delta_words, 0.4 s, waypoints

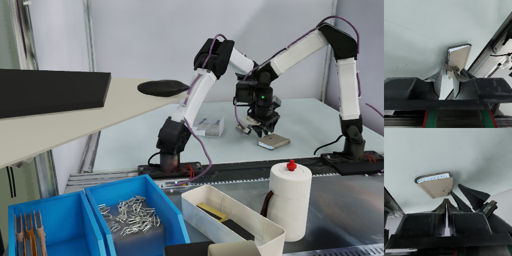R 290 480 1280, 10 95 30, -61 -18 77, 0. L 274 501 1316, 46 85 -26, 58 -51 -63, 25. Camera 534, 0 35 94, 100 0 0

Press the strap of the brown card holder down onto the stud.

R down 12 near 4 tipnear 2 tipright 1 L down 12 near 5 tipleft 1 close 1
